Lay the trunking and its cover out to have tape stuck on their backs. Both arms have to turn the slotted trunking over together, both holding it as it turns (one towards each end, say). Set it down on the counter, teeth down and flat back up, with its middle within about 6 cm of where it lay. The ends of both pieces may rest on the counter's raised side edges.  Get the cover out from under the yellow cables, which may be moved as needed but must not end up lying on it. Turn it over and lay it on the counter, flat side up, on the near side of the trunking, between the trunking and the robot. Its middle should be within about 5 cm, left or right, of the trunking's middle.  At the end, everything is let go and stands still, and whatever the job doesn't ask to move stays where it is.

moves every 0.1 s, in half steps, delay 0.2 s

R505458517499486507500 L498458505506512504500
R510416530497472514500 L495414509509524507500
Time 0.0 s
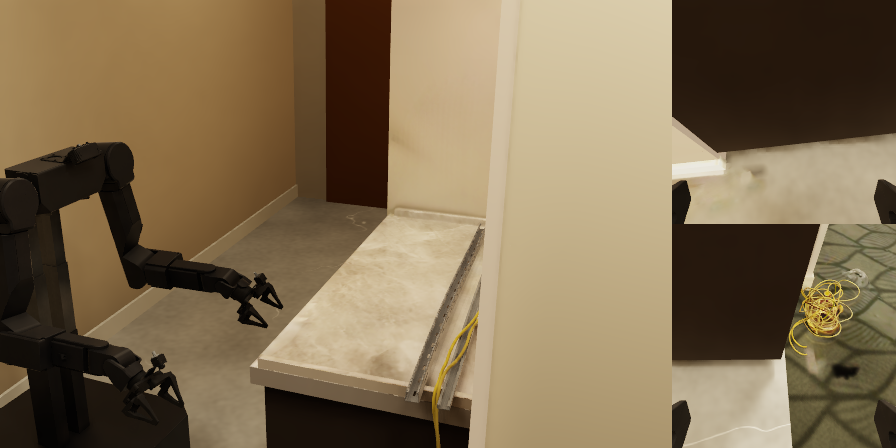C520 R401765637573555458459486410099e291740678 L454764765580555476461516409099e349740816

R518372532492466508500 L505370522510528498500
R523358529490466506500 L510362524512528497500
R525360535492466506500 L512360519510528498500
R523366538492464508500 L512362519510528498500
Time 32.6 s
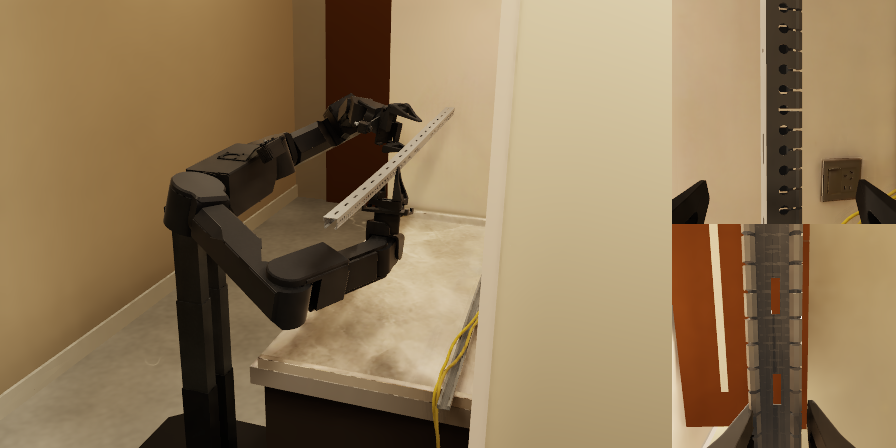C520 R529612645507403523406501534026e476647574 L550614710571522433478597508079e502620817

L501484463510502535500
L502492465513502536500
L507488468512500534500
L504490464512500534500
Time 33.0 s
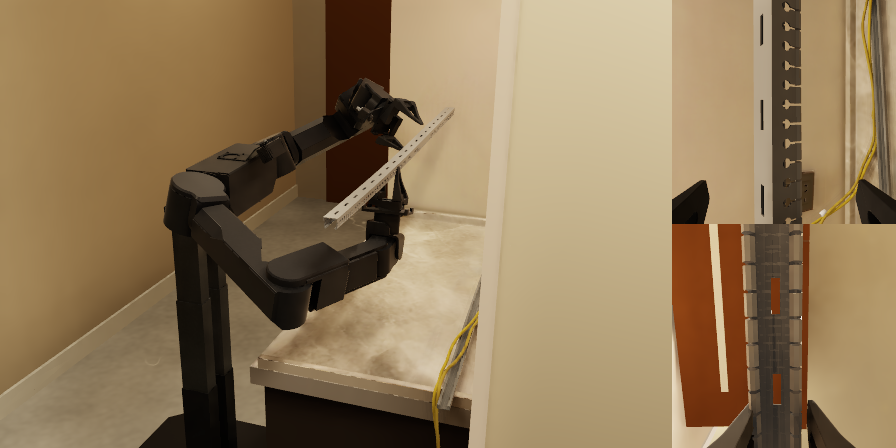C520 R529612645507403523406501534026e476647574 L547612704561545435454587517079e511612808

L507494466513498536500
L507496468513500536500
L510498469511500536500
L512500470511498536500
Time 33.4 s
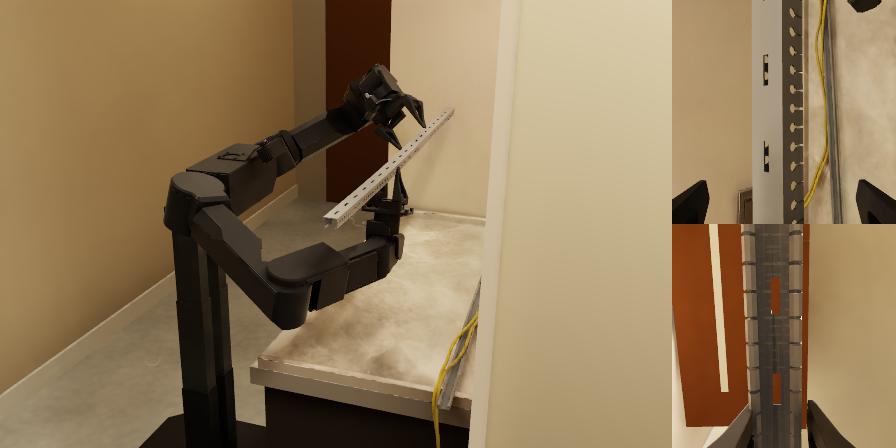C520 R529612645507403523406501534026e476647574 L546611698545565439433570525079e517604800

L514502480508498521500
L510502481507498519476
L503506486510498526476
L508506480509500520487
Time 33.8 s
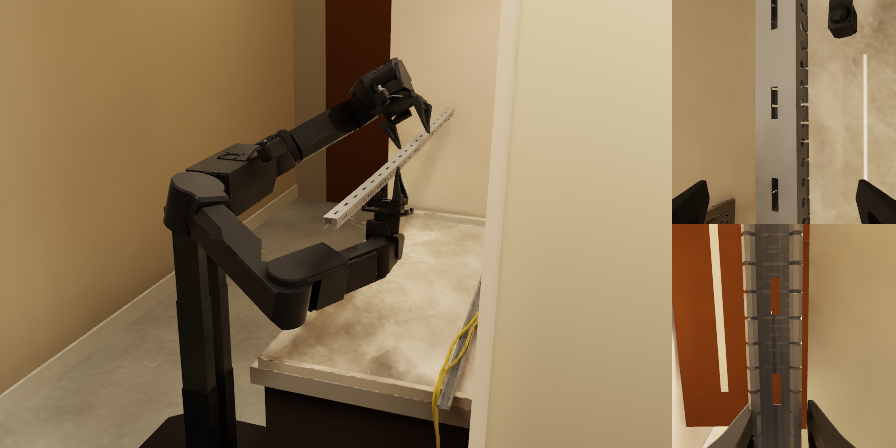C520 R529612645507403523406501534026e476647574 L546611693529577443420552529074e521598792

L506506483508500523500e498460467
L505508485511500530500e495454463
L514504491511496519500
L510506488511496524500
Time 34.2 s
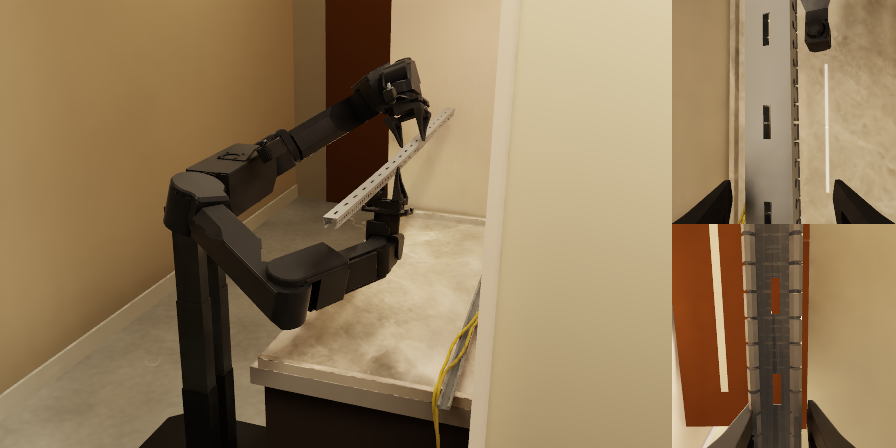C520 R529612644507403523406501534026e476647574 L545612691513584447412535533054e522594787

L504512492512498534500
L512512491515498535500e502464454
L510512492513498536500e500462453
L516508498513494517500
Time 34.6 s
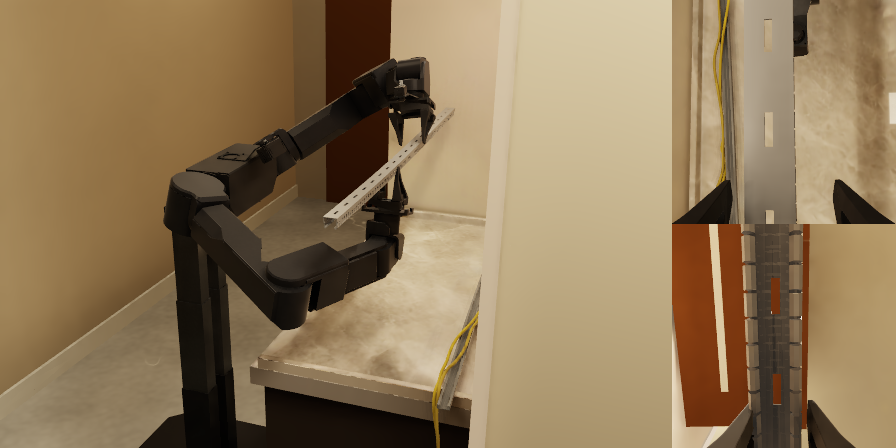C520 R529612645507403523406501534026e476647574 L545612689494588453407513535054e522589781

L511500496
L506502498
L503502497
L501504497
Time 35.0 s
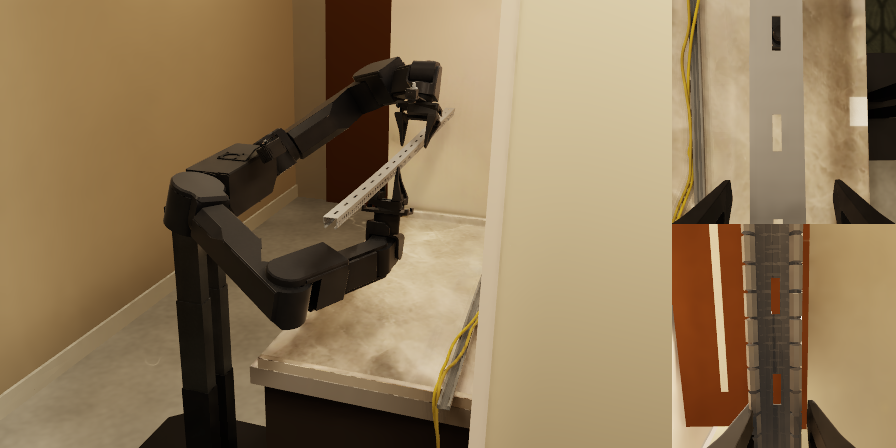C520 R529612645507403523406501534026e476647574 L546613689484589457406500535054e522586776

L503504497
hold
hold
hold
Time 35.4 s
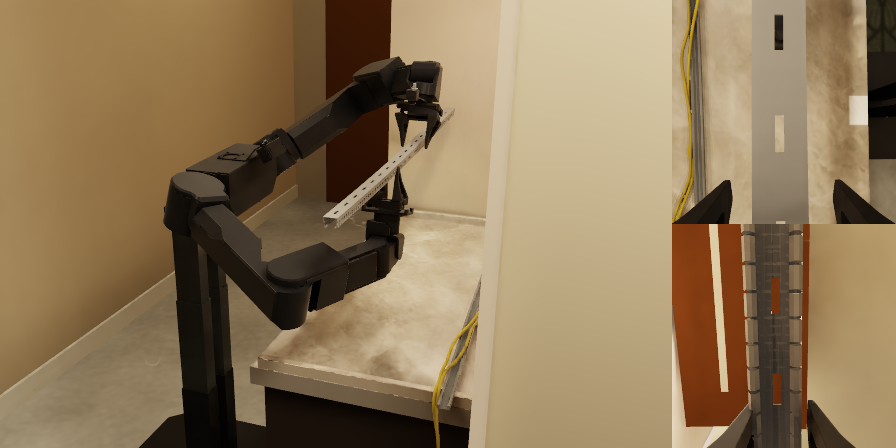C520 R529612645507403523406501534026e476647574 L546614689484589458406499534054e522585776

hold
L500506494
L500514487496500501500
Re496520501 L501514491498500501460
Re498520501 L499512498501500502460e497496497
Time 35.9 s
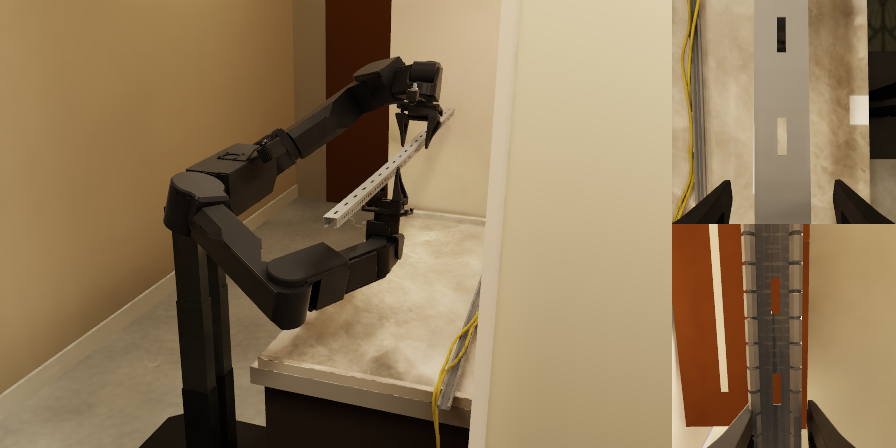C520 R529612645507403523406501534026e476647574 L546614688484589457406500534054e522585776

R499500496 L499510498501500502460e497494497
R496496501 L501510502503500501475
R496494501 L499506503502500499475
R496494501 L499506503503500501475
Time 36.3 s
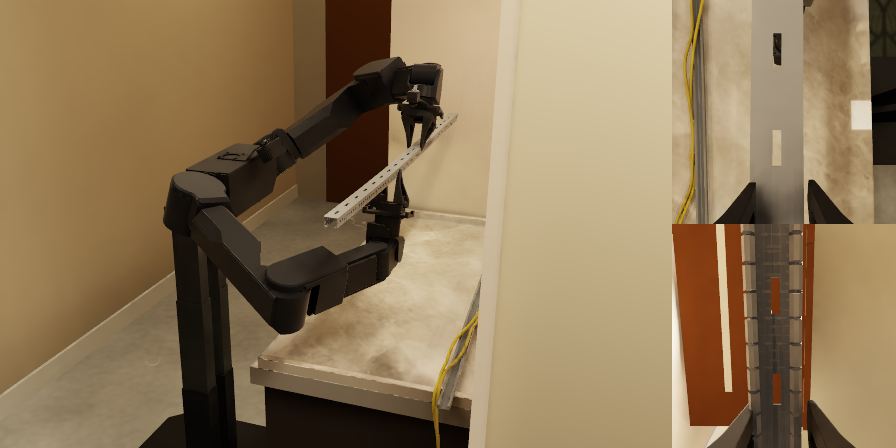C520 R530614644509403523406499535026e475649574 L546615687484588456406500534026e522585775

R498494501502498499540 L501506502
R498496501502498499540 L501504502
R498500501500500500534
R501506504499500503514
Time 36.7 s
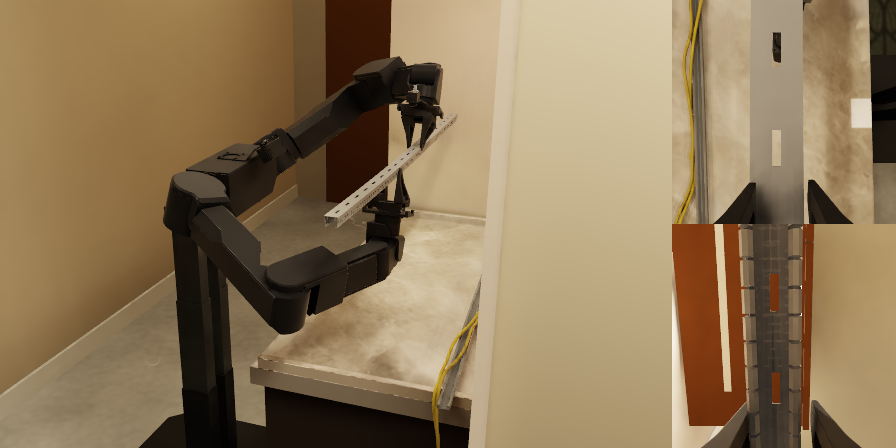C520 R530613644508403523406500535040e475649574 L547615687484589457406500534026e522584775

R499504503
R501504502
hold
hold
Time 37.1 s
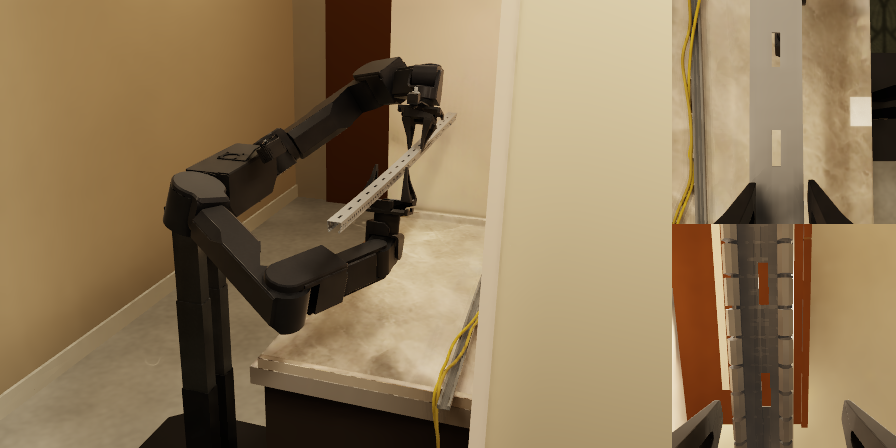C520 R529612644508403522406500534064e475649574 L547616687484589457406500534026e522584775

R494530500497500503500 L500494500
R487560498496500508500 L500488500
R489560498496498508500e475552494 L500490500
R466534495497500510500e457546482 L501488497
R442502492498502507500 L501486497e484474491
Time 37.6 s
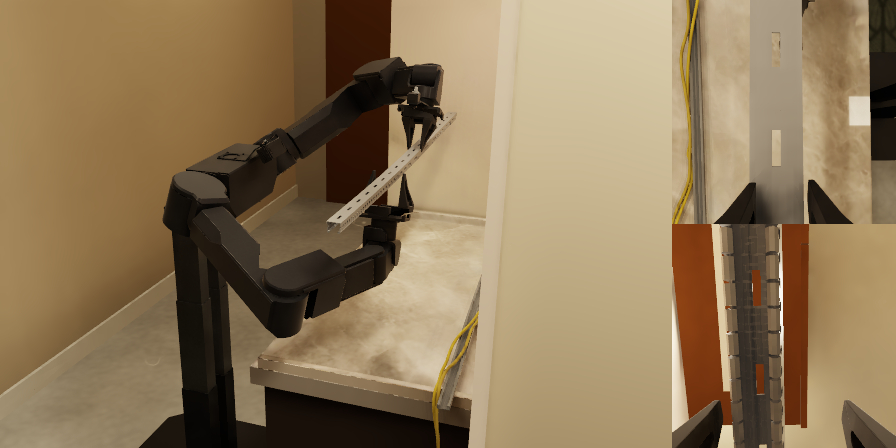C520 R528618645510404525406499533064e473651573 L547616688484589458406499534026e522584775

R417494494496498506500 L501484496e479468489
R418492496498496507500 L503490501
R419498500499496509500e437512472 L502498499
R419496500497496510500e435510473 L503504501
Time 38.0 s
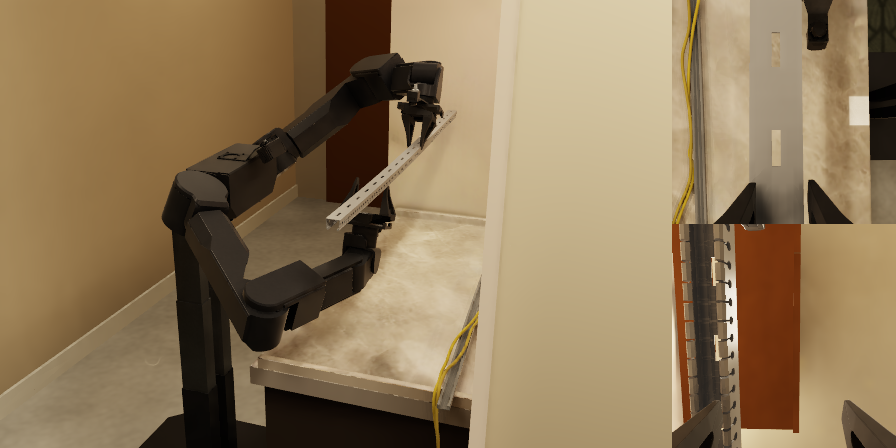C520 R517620644514405528406496534064e464656568 L546614688484589457406499534026e520581774

R441496496500496506500 L502504499
R442492487499498504500 L511520496
R439492478498500507500 L524536491e512506485
R427492469497498510500 L530546489e520512480
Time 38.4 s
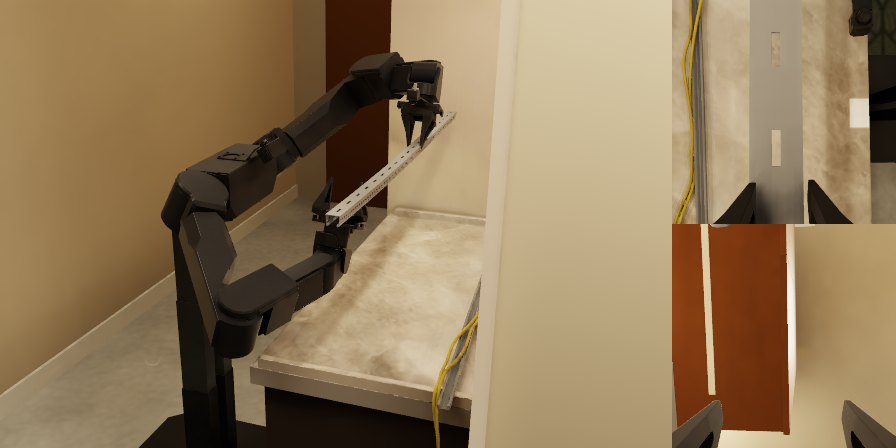C520 R504619644519407531406492533064e452656563 L546614687484589456406500534026e520581773

R452496479498498507500 L527536492
R467496467498500507500 L526532489
R475496448499498509500 L534534483
R471496427495504508500 L542544481
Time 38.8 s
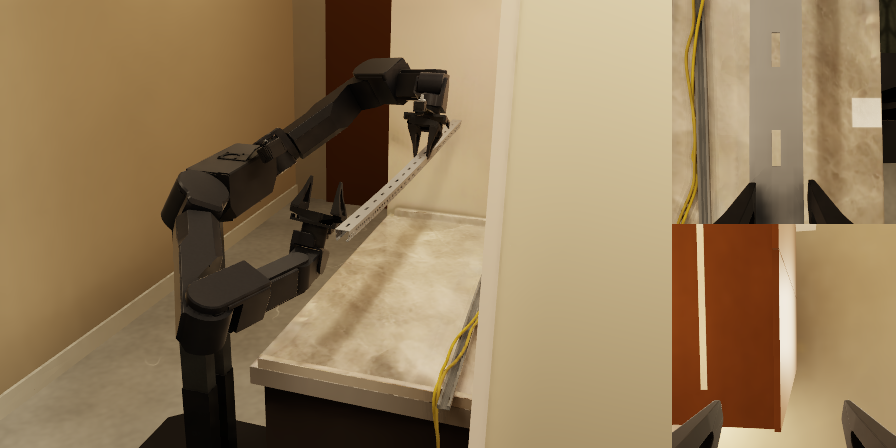C520 R494618639522408533406489532064e439651558 L551620686484589457406500534026e523583771

R484496449496506506500 L533532486
R487496447496506506500 L533532484
R483494436496500506500 L538540482
R483496419492508507500 L543554478
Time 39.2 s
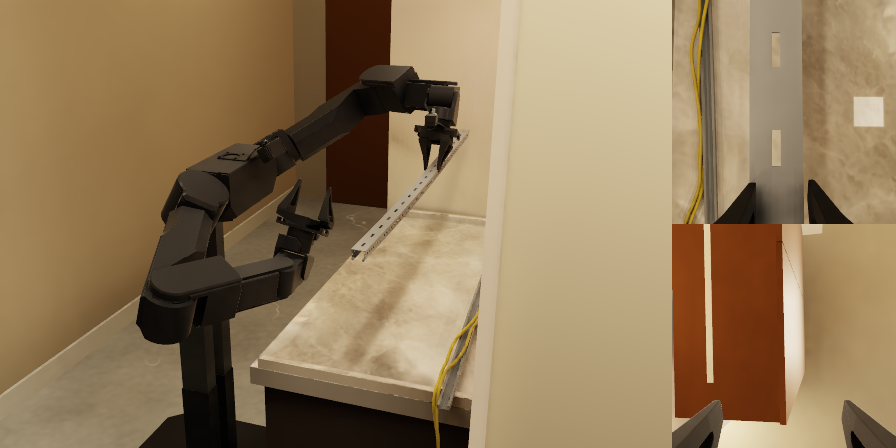C520 R488618630527410536406484530064e424643556 L557628683484589457406499534026e527587767

R493494439495510504500 L533542484
R492494441495508504500 L521538486
R484492433496502506500 L519546487
R483492417492508507500 L516558486496500501490
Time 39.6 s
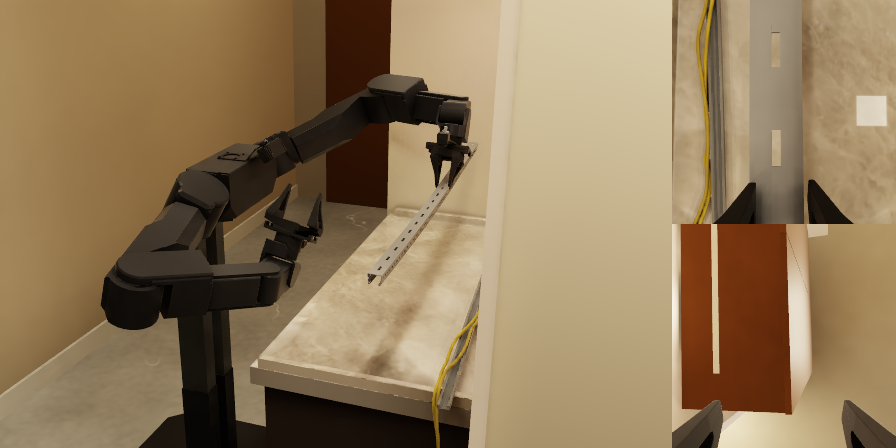C520 R483617619531413538407480530064e410636556 L564637681484589458406499534026e532592762

R492494437493510505500 L512554491
R493494439495508504500 L502550495
R482492432496504506500 L499552496
R480492416494510506500 L491560499
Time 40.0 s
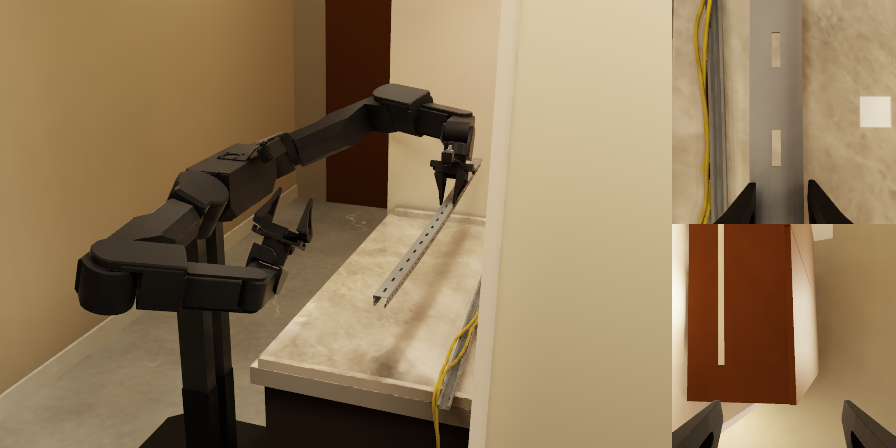C520 R479616608534415541407477529064e400630558 L567648679484589457406499534026e536598761

R488496436495510504500 L489554504
R500498466496508501500 L493554509e512546521
R503498486 L499558509e511552526
R504498488 L490570508495500504490
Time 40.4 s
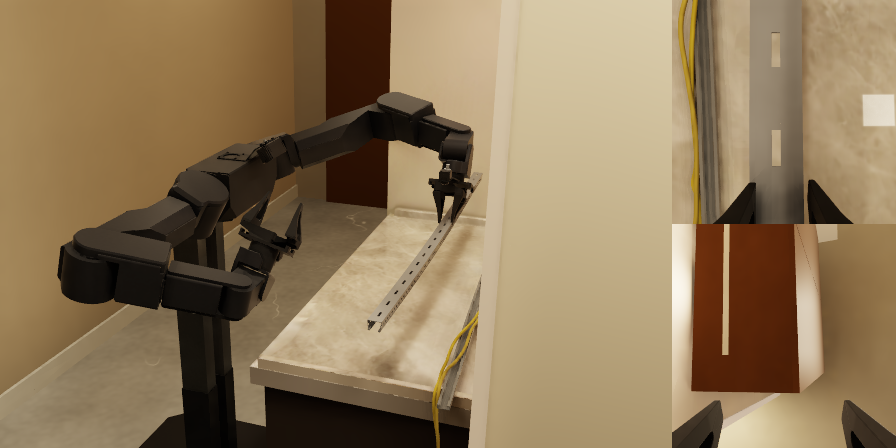C520 R475615598538418543409474531064e393626560 L566659678484589458406500535026e538604761

R504498488 L491552512
R503498490 L493542509
R503498490 L498550507
R502498493 L495568510
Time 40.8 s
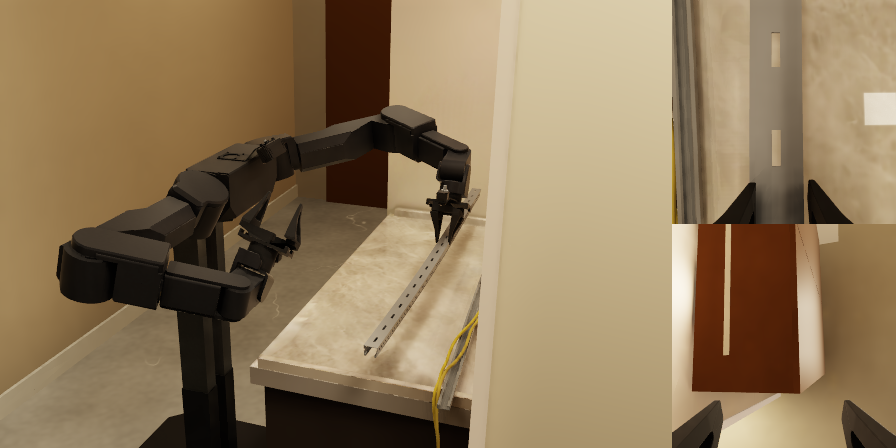C520 R475615597538418543409474532064e393626561 L565671678484589458407500535026e541612763

R502498495 L492556514
L495544510
L502538506
L501544508
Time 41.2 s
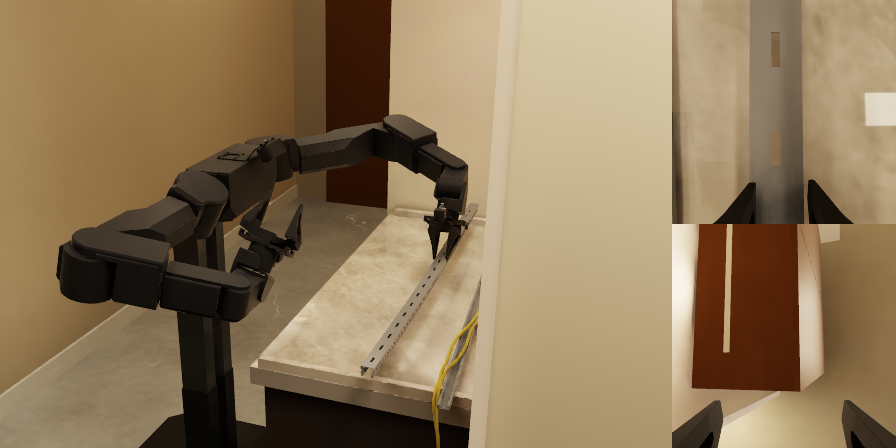C520 R475615596538418543409474533064e392626561 L564682678483589458407499536026e542619763

L498538511e502536512
L501526508e500530513
L506518504
L505522509
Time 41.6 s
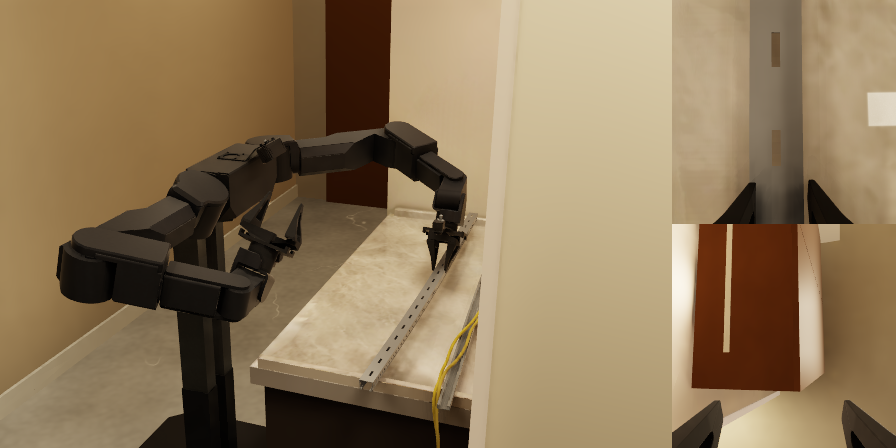C520 R476615596538418543409474533064e392626561 L563690678483589457407500536026e543623763

L505520509
L505512507
L505510507
L507510506
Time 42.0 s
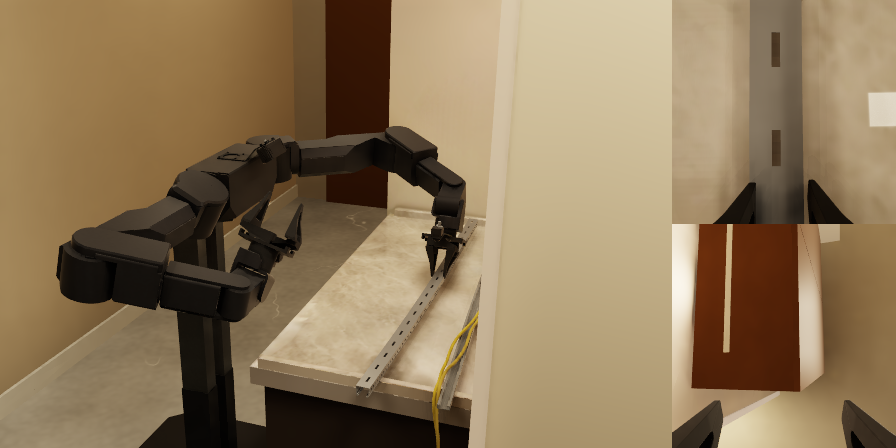C520 R476615596538418543409474533064e392626561 L563694678483589457407500536026e543626763

L505516507
L505518509
L505514509
L507508508
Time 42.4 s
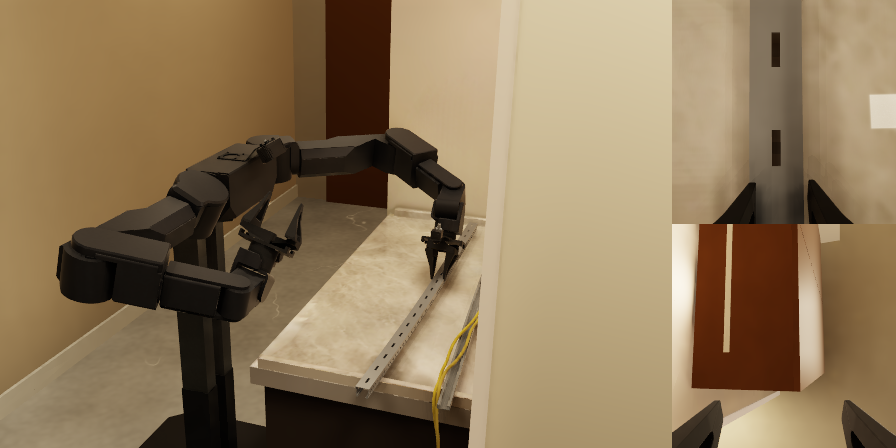C520 R476615596538418543409474533064e392626561 L562695678483588456407500537026e544628763

L505508509
L506508511
L505508509
L505508509
L505508509
L505508509
L505508509
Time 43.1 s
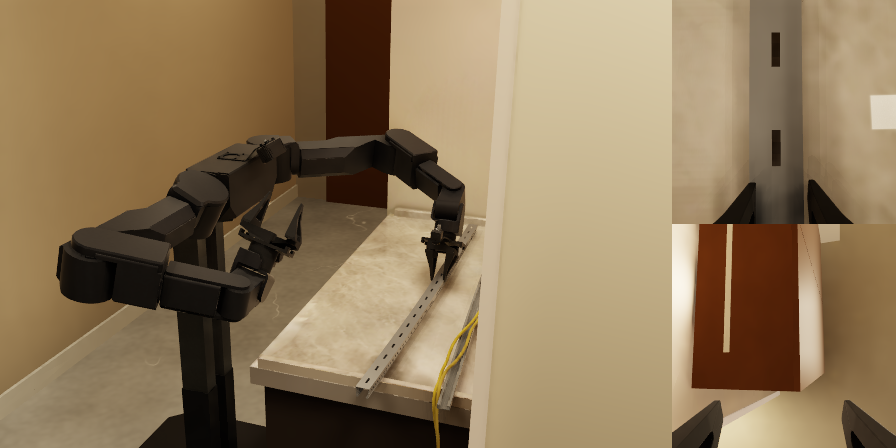C520 R476615596538418543409474533064e392626561 L563696677483588456407500536026e544628764

L505506507
L502506506
L502506506
L502506506
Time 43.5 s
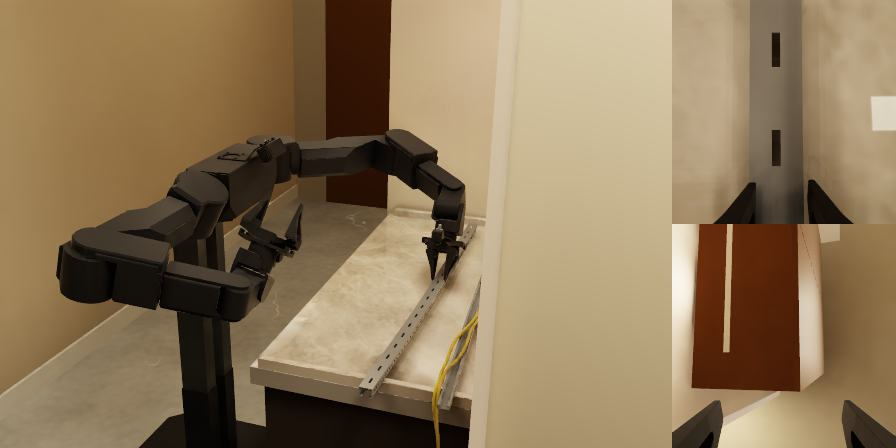C520 R475615596538418543409474533064e392626561 L563696678484588455407501536026e544629764

L501506504
L499506504
L499506504
L499504504
L499506504
L499504503
L499506503
L499504503
L499506503501500502523
L499504503501500502523
L499504503501500502521
L498484490
L501476485495502498500
L502478487
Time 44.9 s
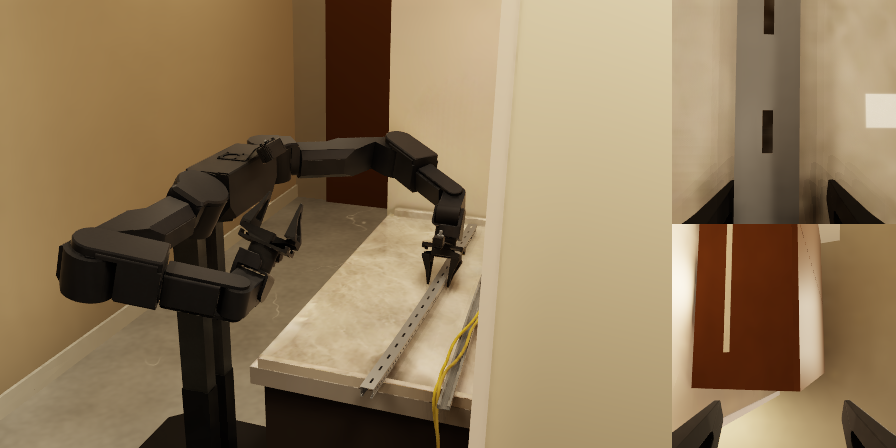C520 R475615596538418543409474533064e392626561 L563700680482589458406498534047e544630764

L500482487
L503446501
L507410514
L533412533497498492500
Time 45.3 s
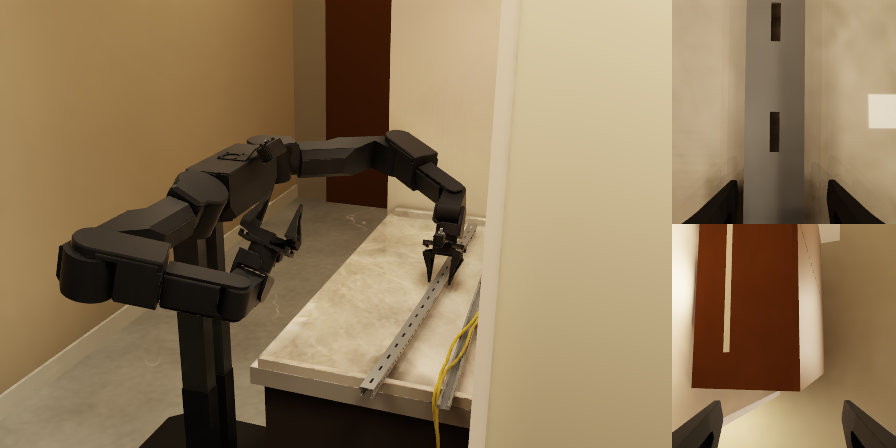C520 R475615596538418543409474533064e392626561 L563697680483589457406498534047e543628765

L546446551499496492500
L543478554
L554494555501492497500
L562502558500492494500
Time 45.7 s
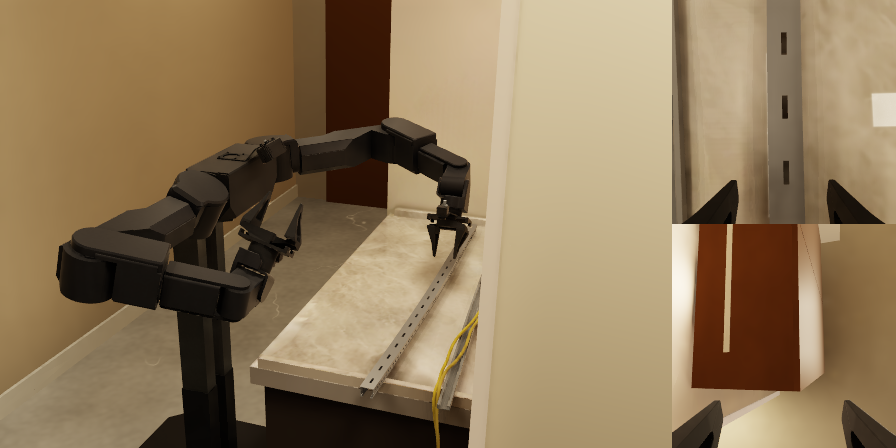C520 R475615596538418543409474533064e392626561 L567682685484588456407502536047e541621768

L563506562500492494500e496522523
L562506558499490496500
L559518557499490498500
L556522560499490498500
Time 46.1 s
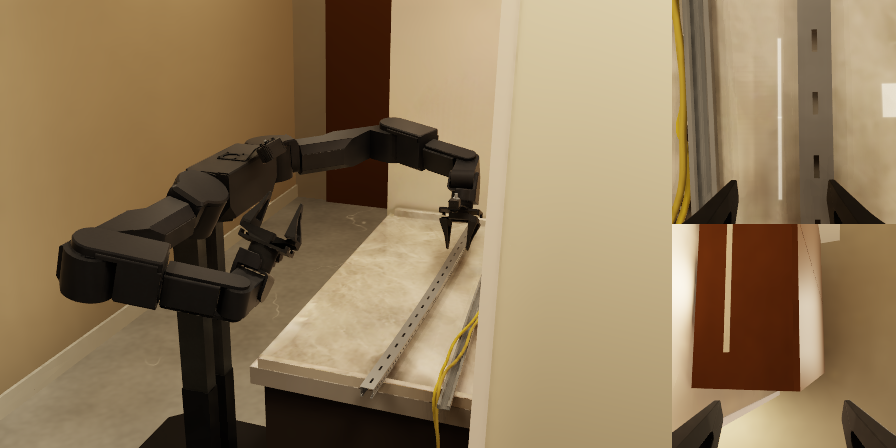C520 R475615596538418543409474533064e392626561 L578681695489589456407506535047e540622772

L559516557497490497500
L561516556497492499500
L557518550497492499500
L540514528498490501500
